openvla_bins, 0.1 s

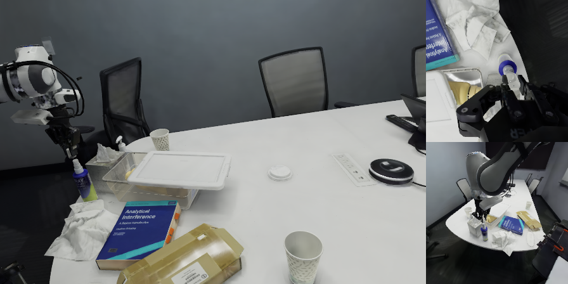R -485 33 953, 12 89 43, -92 -7 40, 25. Camera 635, -11 -88 -46

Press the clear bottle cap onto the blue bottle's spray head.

128 130 129 128 128 128 1
